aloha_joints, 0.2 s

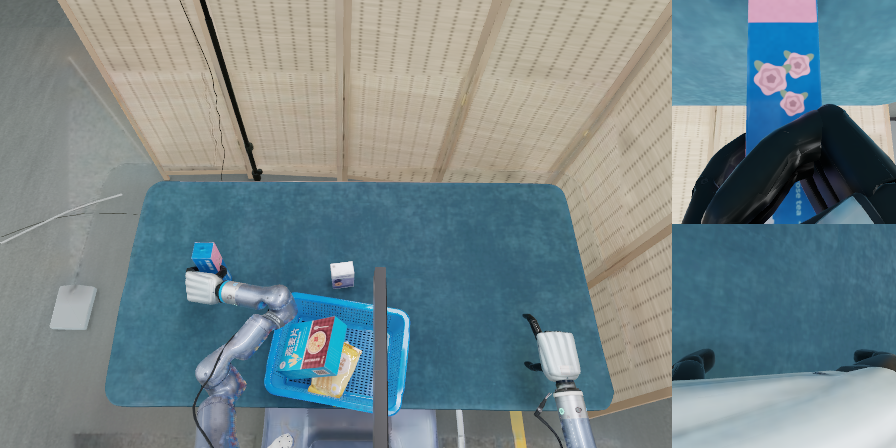R joints 4 -64 2 -87 -90 86 -2, 331 -421 177, 44 38 -81, 86 9 51, 106, tips -12 68 138, -18 161 138, -24 80 86, -35 82 68, -53 81 63. L joints -56 -114 -75 -51 11 100 32, 509 404 130, 82 3 -57, -3 100 0, 46, tips 3 90 123, 19 129 142, 23 76 89, 35 81 71, 51 82 61. Camera 58 25 1273, 47 3 -88, 4 -100 -1
[-0.980, -1.986, -1.314, -0.897, 0.196, 1.737, 0.556, 0.44, 0.003, 0.090, 0.123, 0.019, 0.129, 0.142, 0.023, 0.076, 0.089, 0.035, 0.081, 0.071, 0.051, 0.082, 0.061, 0.076, -1.125, 0.039, -1.524, -1.576, 1.499, -0.034, 1.00, -0.012, 0.068, 0.138, -0.018, 0.161, 0.138, -0.024, 0.080, 0.086, -0.035, 0.082, 0.068, -0.053, 0.081, 0.063]

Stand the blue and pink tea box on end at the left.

[-0.996, -1.975, -1.250, -0.864, 0.134, 1.720, 0.510, 0.00, 0.003, 0.089, 0.123, 0.019, 0.129, 0.142, 0.023, 0.076, 0.089, 0.035, 0.081, 0.071, 0.051, 0.082, 0.061, 0.076, -1.125, 0.039, -1.524, -1.576, 1.499, -0.034, 1.00, -0.012, 0.068, 0.138, -0.018, 0.161, 0.138, -0.024, 0.080, 0.086, -0.035, 0.082, 0.068, -0.053, 0.081, 0.063]
